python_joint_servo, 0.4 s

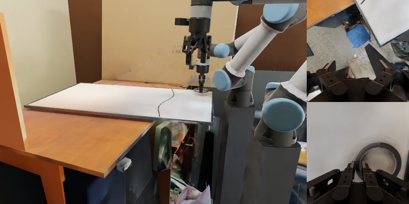R joints -233 -126 156 -121 -90 -41, 221 -300 65, 0 -1 -100, -20 -98 1, 12. L joints -204 -117 116 -90 -89 19, 333 230 307, 3 0 -100, -68 -73 -2, 85. Camera 453 1097 430, 5 -95 -31, -100 -5 0
right.servo_j([-4.060, -2.200, 2.729, -2.109, -1.575, -0.716])
right.gripper.move(0.012)
left.servo_j([-3.566, -2.045, 2.023, -1.572, -1.557, 0.323])
left.gripper.move(0.085)

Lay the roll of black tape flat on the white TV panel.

right.servo_j([-4.074, -2.172, 2.749, -2.149, -1.572, -0.730])
right.gripper.move(0.027)
